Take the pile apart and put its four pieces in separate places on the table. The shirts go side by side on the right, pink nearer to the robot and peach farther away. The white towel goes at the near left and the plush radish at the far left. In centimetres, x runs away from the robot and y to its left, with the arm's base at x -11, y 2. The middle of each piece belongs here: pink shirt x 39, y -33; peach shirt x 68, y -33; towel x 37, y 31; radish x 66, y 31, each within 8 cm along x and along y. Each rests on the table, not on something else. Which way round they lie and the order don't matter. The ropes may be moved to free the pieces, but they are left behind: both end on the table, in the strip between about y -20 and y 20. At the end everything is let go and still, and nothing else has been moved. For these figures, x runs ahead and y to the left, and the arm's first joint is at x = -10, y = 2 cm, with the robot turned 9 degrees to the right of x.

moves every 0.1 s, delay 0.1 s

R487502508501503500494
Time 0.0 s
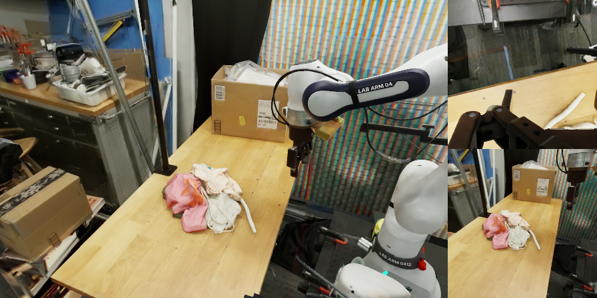C533 R563643438504599488442492419083e655551381

R475504516501506500494
R462506524502509500495
R467505521501508500500
R463506523501509499495
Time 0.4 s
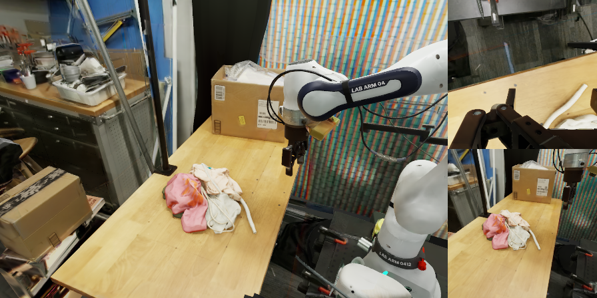C533 R557644442503599489438493422077e650549384

R460506525501510499495
R455505528502511500495
R464504522501509500500
R462505523501509500494
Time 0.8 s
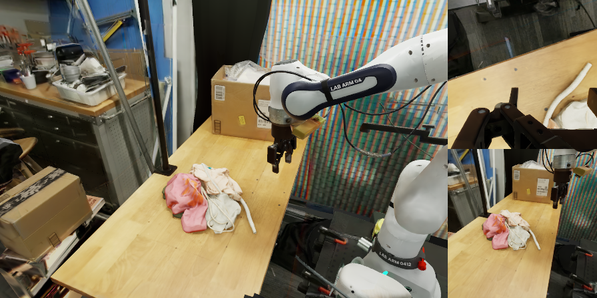C533 R547646448503599490432495427072e640547390

R460505525501510500494
R455505528502511500495
R464504522501509500500
R462505524501509500494
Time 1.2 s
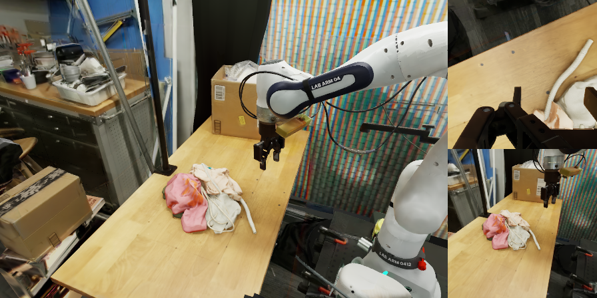C533 R538647454502600491427496432066e631546396

R460505526501510500494
R456505529502512501495
R464504523501509501500
R463505524502509500495
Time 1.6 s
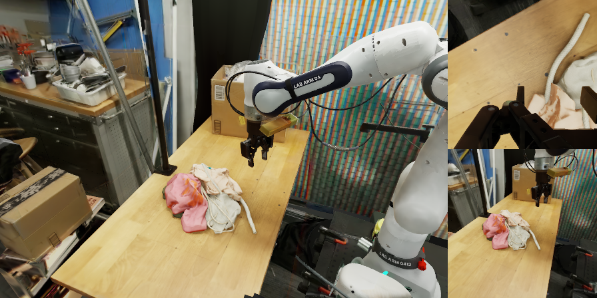C533 R528649461502600492422496438060e622547402

R461505526502510500495
R456505529502511500495
R465504525502509500500
R463505526502509500494
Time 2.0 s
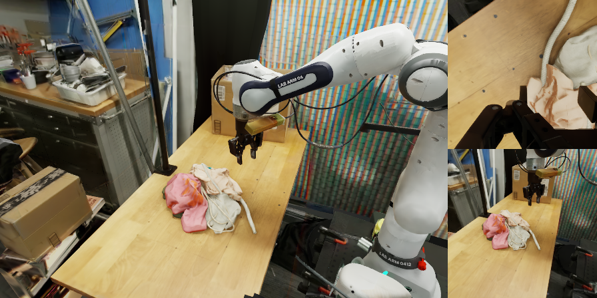C533 R519650466501600493417497444055e613550408

R461506528503510500494
R457505531503511500494
R466504525503508500500
R465505526503508499494
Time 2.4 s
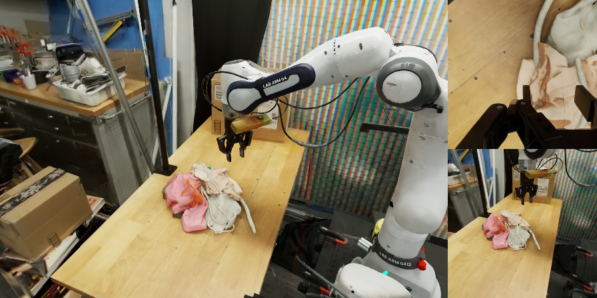C533 R509652473499600494413497451048e605553413

R463505527503509499494
R458504530503511499500
R467503524502509498500
R466504524502509498494
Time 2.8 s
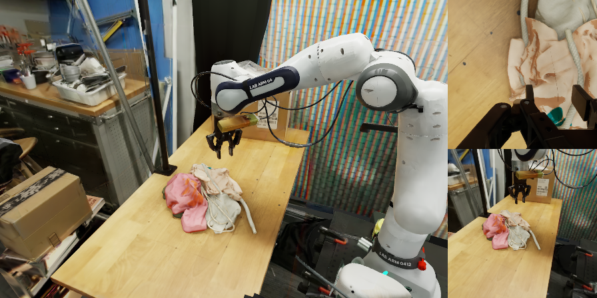C533 R499654480498600496409496458042e597558419

R465503525502509497494
R462502526503510497500
R469502522502508497500
R472503520502507498495
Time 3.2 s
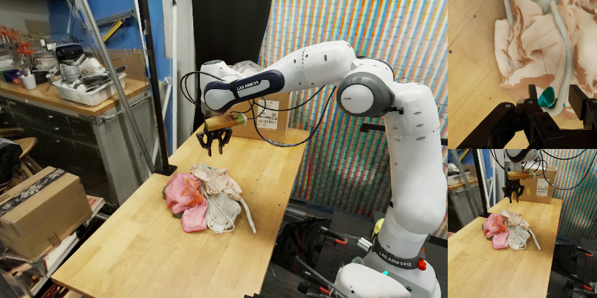C533 R490655486498600497406497465036e589565424

R476502519502507498495
R479500518502506497495
R481499516502506497500
R484499514502505497500
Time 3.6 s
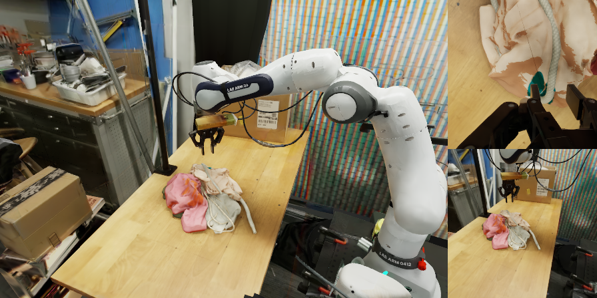C533 R483656490498600497405497470031e583571427

R487499512502505498500
R490499510502504498500
R491498510502504497500
R494498508502503497500
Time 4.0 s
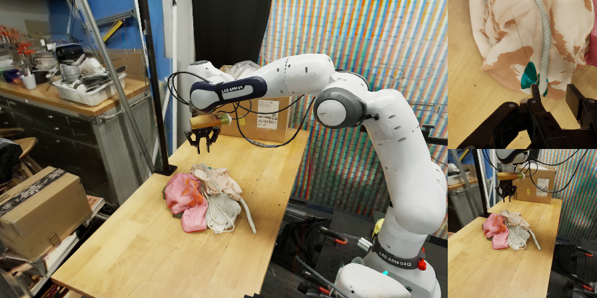C533 R480657492498600498404497473030e580575429

R494498508502503497500
R495498507502503498500
R497498506502503498500
R499497505502503498500
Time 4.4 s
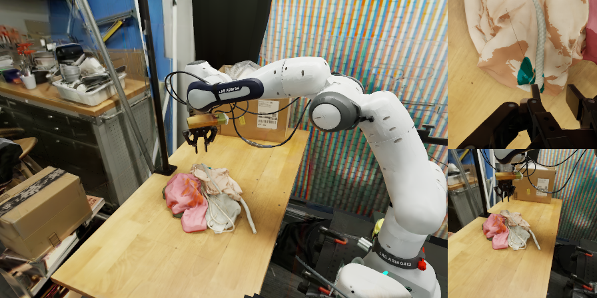C533 R478657494498600498404497474030e578577430

R501497504502502497500
R502497503502502497500
R502497503502502497500
R502497502502502498500
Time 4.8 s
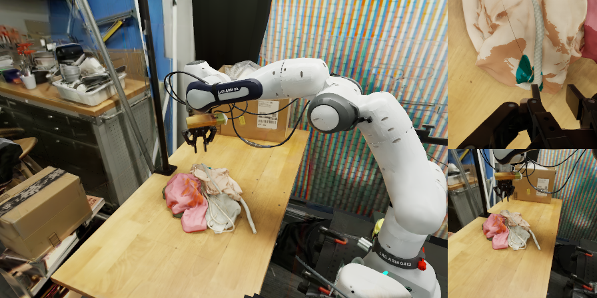C533 R477657494498600499403498475030e577578431

R502497502
R502498501
hold
hold
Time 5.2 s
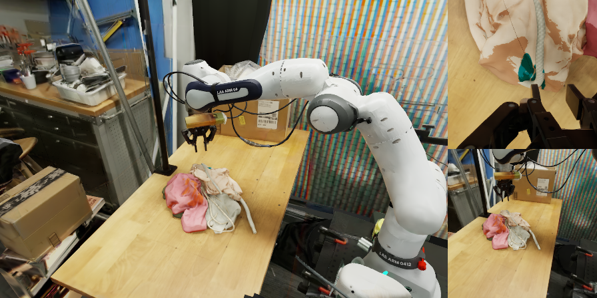C533 R478657495500600500403500476030e577579430

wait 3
R502515499500498500500
R504529499500496500500
R505539500500495500500
R503542501500495501500
R501537501500495502500
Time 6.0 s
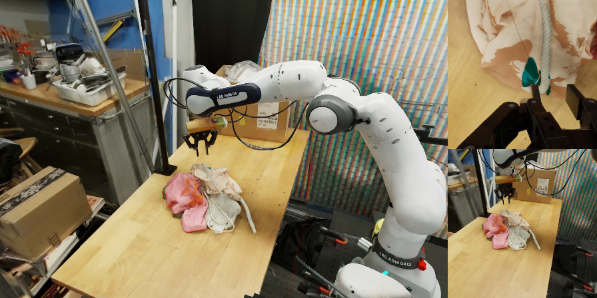C533 R479665494502600499403502475030e576580431

R500529501500496502500
R500522502501496503500
R500517502501496503500
R500514502501496503500
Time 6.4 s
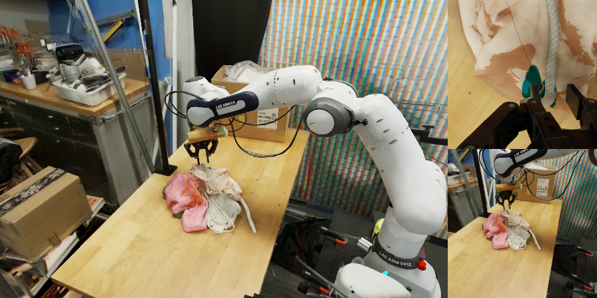C533 R479673494502600499403502474030e575581431

R500513502500496503500
R499511502500497503500
R499511502500497503500
R499512502500497503500
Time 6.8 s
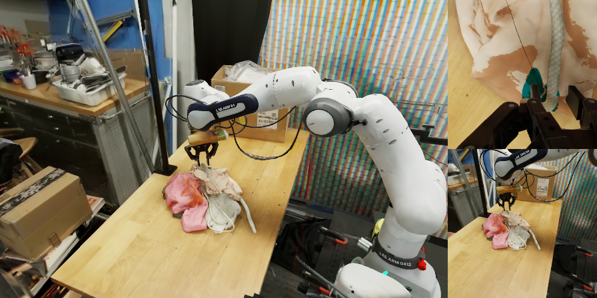C533 R480675494502600499403502474030e575581431

R499512502500497502500
R499511501500497502500
R499511501500497502500
R498510501500497503471
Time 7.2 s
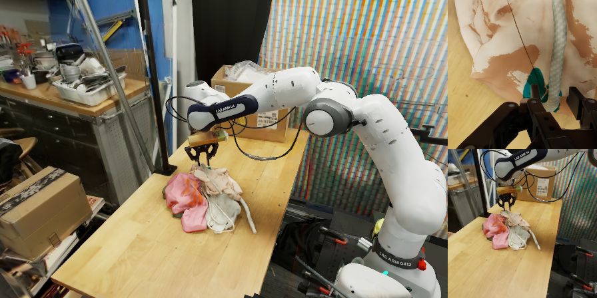C533 R480676494502600499403502474030e575582432

R498510501500497503471
R499510501500497502473
R499509501500497502481
R499507500500498502485
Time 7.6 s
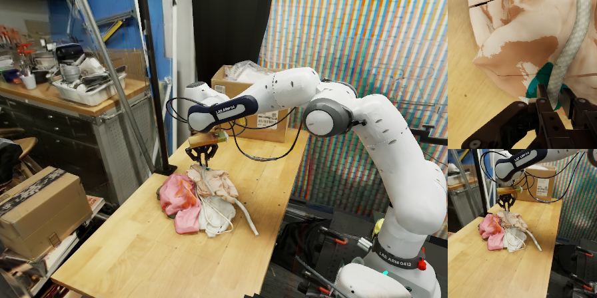C533 R480677494502600500404502473014e575582432

R499504500500498502487
R499503500500499502488
R499503500500500501488
R500502499
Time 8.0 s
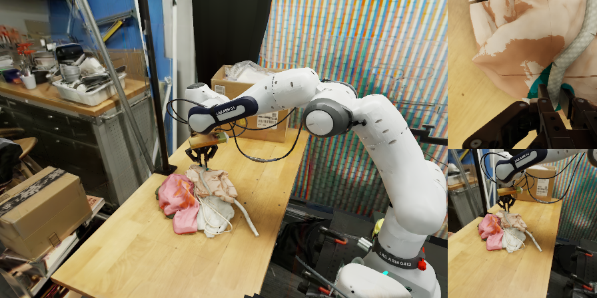C533 R479677495501600500404501472013e575582432

R500502499
R500502499
R500502499
R500502499
R500502499
R500502499
R500502499
R500502499
R500502499
R500502499
R500502499
R501488503
R502474506
R502460509
R504448512
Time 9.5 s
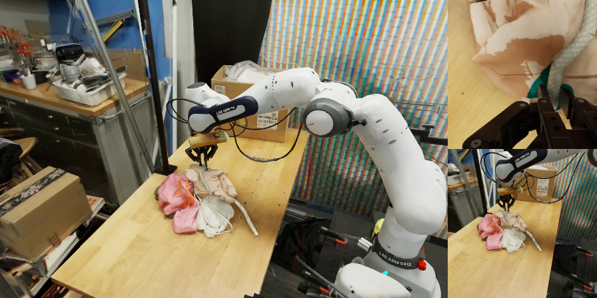C533 R479675496500600501404500472013e576581432

R506440511
R507438510
R508438507
R508440506
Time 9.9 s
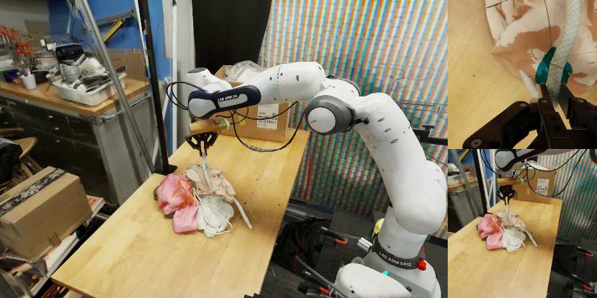C533 R480661500500600502404500472012e577580432

R510437504498499500490
R511434502499499501490
R514429499
R516426496500499502490
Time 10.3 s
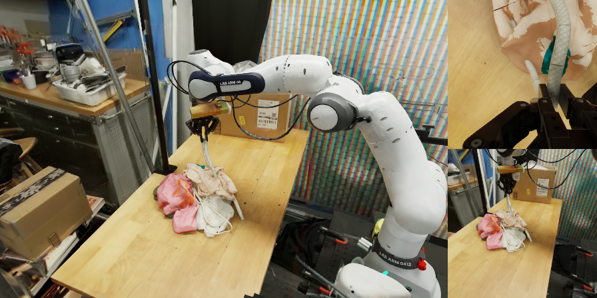C533 R481645502499600502404499472012e579577432

R518425493
R519425491500499502490
R521426488
R523428486500499502490
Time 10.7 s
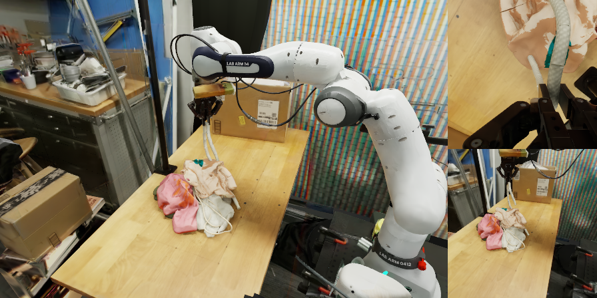C533 R484625501496600504404497472012e583572429

R526428480e521476487
R529427475499500502490
R533426466
R534426459
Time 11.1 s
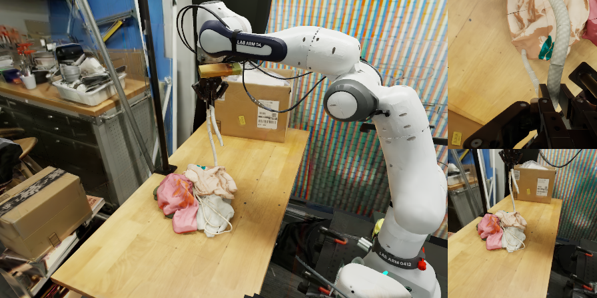C533 R490606496493600506404495472012e588567426

R535428453498501501490
R536429451
R536431450
R537432450499503500490
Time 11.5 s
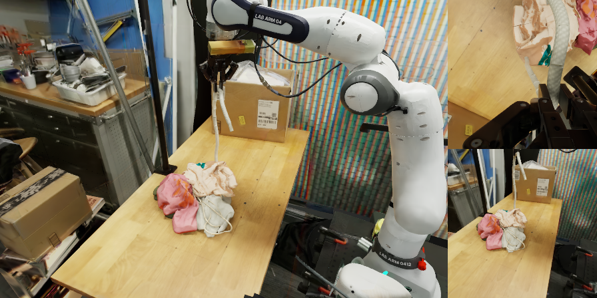C533 R498586485492599506405494471012e594560420

R536434452499503500490
R534436454499503501490
R527453465
R519469476
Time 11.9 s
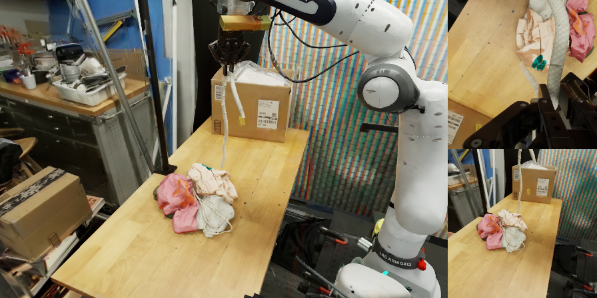C533 R506569473490599506405492471012e599556416

R512485486499503499490
R507493491499503498490
R506496492498502498490
R505496492499502498490
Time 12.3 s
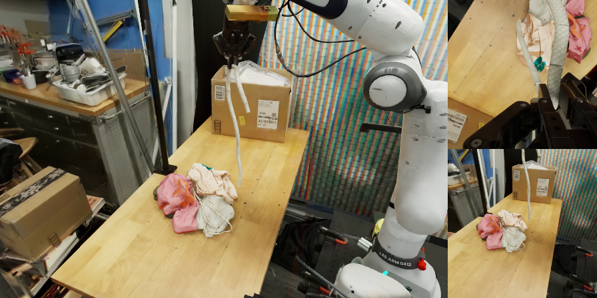C533 R508566471490599506404492472012e601555414

R505495493
R505494493
R504494494
R502495496
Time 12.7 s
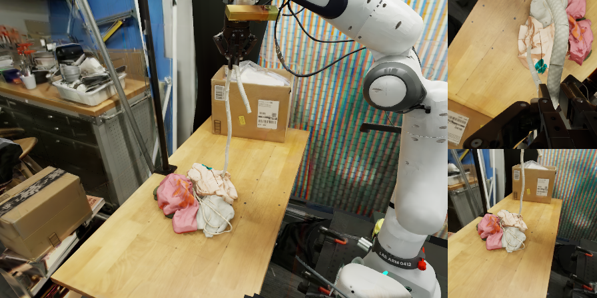C533 R509565470491599505404492473012e600555414

R501498499
hold
R499501502
hold
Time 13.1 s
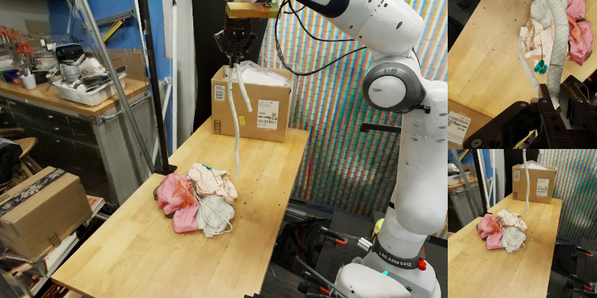C533 R509565469491599506404493473012e600555415

hold
hold
hold
hold
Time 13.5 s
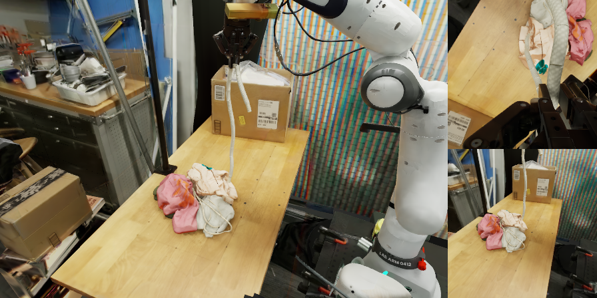C533 R509565470491599506404493473012e599555415

hold
hold
hold
hold
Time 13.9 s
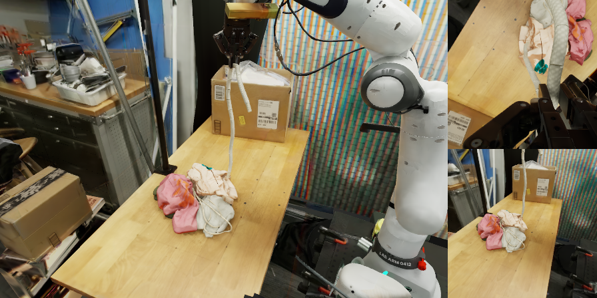C533 R509565470491599506404493473012e599555415

hold
hold
hold
hold
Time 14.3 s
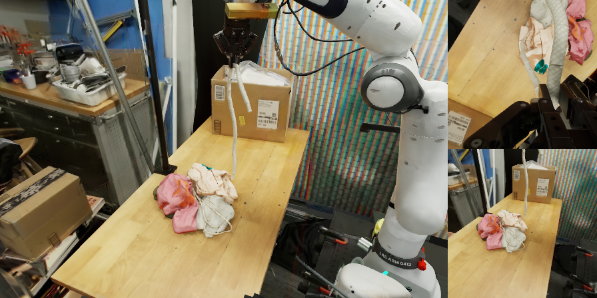C533 R509565470491599506404493473012e599555415

hold
hold
hold
hold
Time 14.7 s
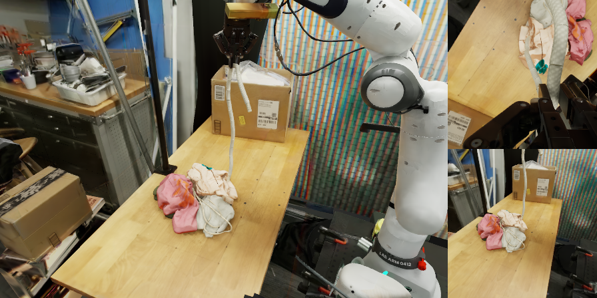C533 R509565470491599506404493473012e599555415

hold
hold
hold
hold
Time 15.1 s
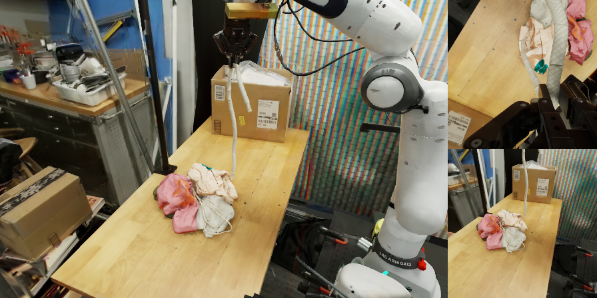C533 R509565470491599506404493473012e599555415

hold
hold
hold
hold
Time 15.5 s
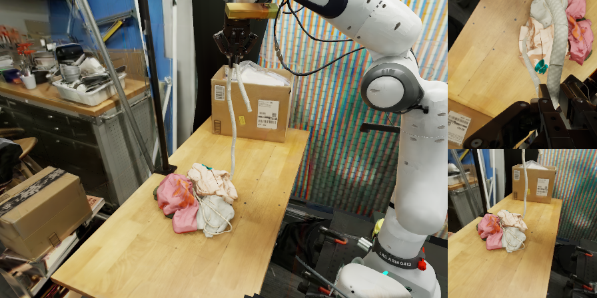C533 R509565470491599506404493473012e599555415

hold
hold
hold
hold
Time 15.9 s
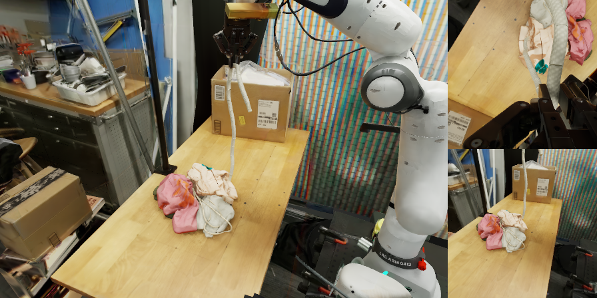C533 R509565470491599506404493473012e599555415

hold
hold
hold
hold
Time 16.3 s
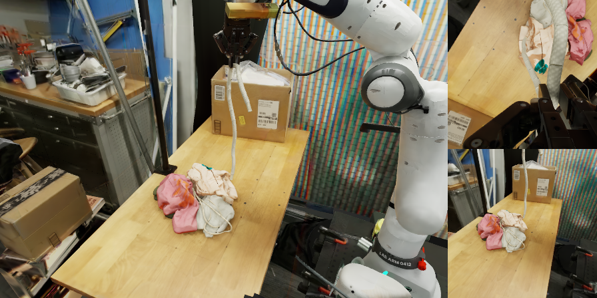C533 R509565470491599506404493473012e600555415

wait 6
R503499485499500499490
R506497471498500497490
R508496457497501495490
R507496463498502496490
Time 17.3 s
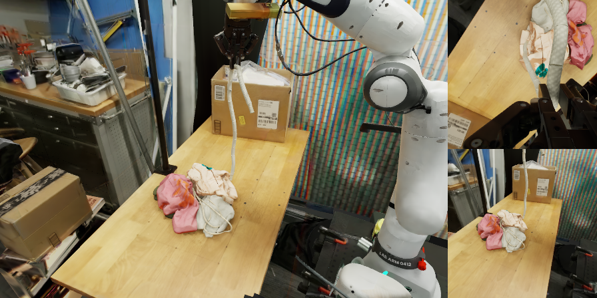C533 R510564464493600504404495472012e600555413

R505496462498503496490
R504498461498504496490
R503499457497504495490
R501500466498504496490
